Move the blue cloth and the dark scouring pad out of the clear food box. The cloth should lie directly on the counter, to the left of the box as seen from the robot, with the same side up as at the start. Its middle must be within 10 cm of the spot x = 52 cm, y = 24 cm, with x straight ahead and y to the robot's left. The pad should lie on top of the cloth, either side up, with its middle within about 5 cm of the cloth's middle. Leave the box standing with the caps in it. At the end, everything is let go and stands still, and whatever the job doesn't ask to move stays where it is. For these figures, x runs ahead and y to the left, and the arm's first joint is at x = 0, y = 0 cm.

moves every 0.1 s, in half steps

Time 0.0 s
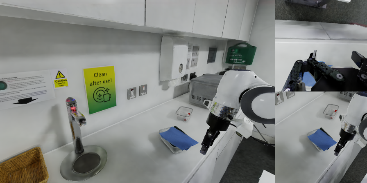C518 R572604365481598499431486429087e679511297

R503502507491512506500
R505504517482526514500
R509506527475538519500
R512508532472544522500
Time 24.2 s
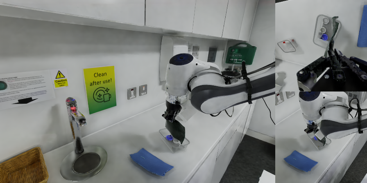C518 R543585397512588547423538449007e643503319

R401542444519488460493
R414540454511492471493
R413548452511492471493
R415554449512492469493
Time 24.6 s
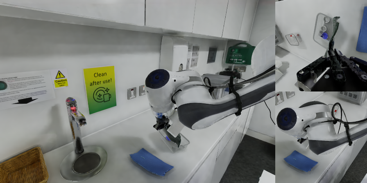C518 R535589391526578558433557453007e631505327

R426550453509492474493
R419560442509490472493
R417564441510490467493
R428556447507492472493
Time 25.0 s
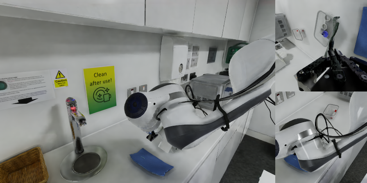C518 R527594386534566567445572458007e618510333

R423560438505494473493
R420562432505494473493
R421560432503494475493
R421572428500496480493
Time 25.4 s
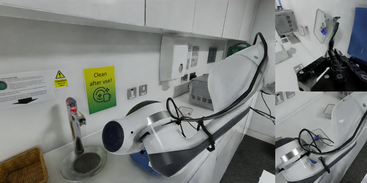C518 R519598379539556573455581462007e604519336

R428580433495498487493
R438576443492500491493
R448574453491500494493
R457568459491500496493
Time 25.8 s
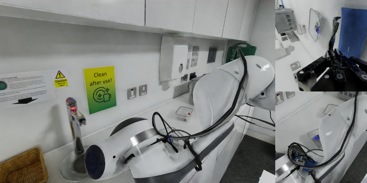C518 R512606373541553574458583463007e595527335

R464562464491500496493
R471556467491500496493
R475550468491500496493
R480548469491500496493
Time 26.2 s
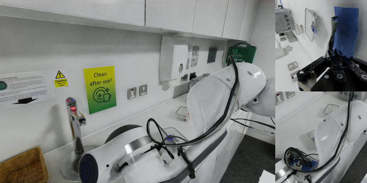C518 R509610371541554574458583463007e591530335

R482546471493500495493
R482546471493500495493
R482548471493498495493
R484546471491498496493
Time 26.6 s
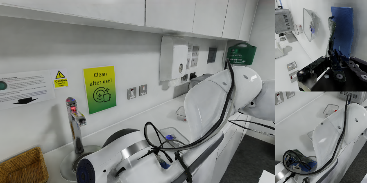C518 R508613370541553574458583463007e589532335

R487542474491498496493
R487536476491498496493
R488532478491498498493
R490530478491498498493
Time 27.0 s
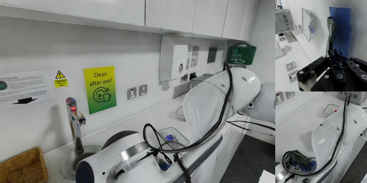C518 R508614370542553574458583463007e589533335

R490530478491498498493
R490530478491498496493
R490528478491498496493
R493522483493500497493
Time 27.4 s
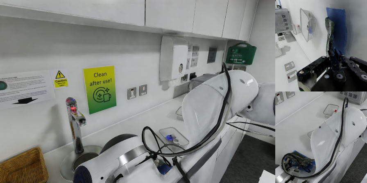C518 R507616368541554573459583462007e587535334

R496514491493500497493
R499504496
hold
R502496502
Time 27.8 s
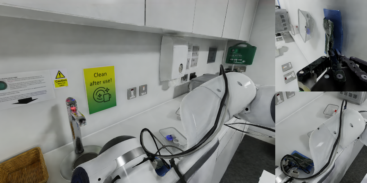C518 R506618367542555572460582460007e586536334

hold
hold
hold
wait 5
R502498502500500500529
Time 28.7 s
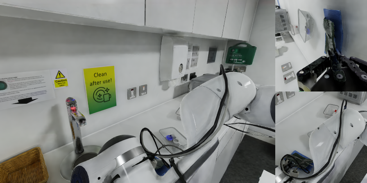C518 R506618367542556572460582460007e586536334

R502498502500500500529
R502498502500500500529
R502498502500500500520
R502498500500500500511
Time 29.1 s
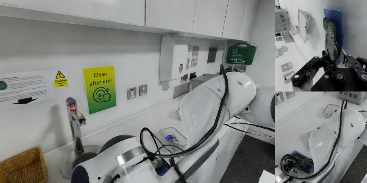C518 R507618367542555572460582460035e587536334

hold
hold
hold
hold
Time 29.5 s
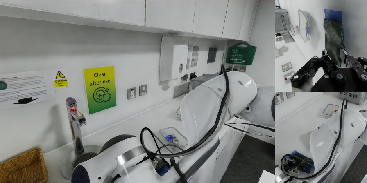C518 R507617367542555572460582460037e587535334

hold
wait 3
R487492486
R472484473
R464454464
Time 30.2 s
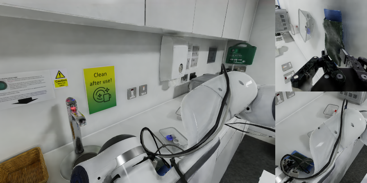C518 R505616366541556572460582460037e587535333

R459430457
R469406465502502498540
R479396476502504498540
R489408488502504498540
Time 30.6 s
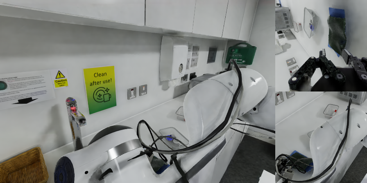C518 R501603361540556573459582459051e586535329

R495422495500504498539
R500452498499504496530
R502476498501504496522
R503492495501504496513
